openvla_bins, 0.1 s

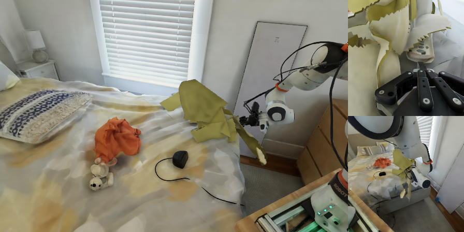R 384 45 1208, -83 13 54, 45 -41 80, 0. Camera 712, 4 -83 -56

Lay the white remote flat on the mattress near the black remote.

127 128 128 128 128 128 1
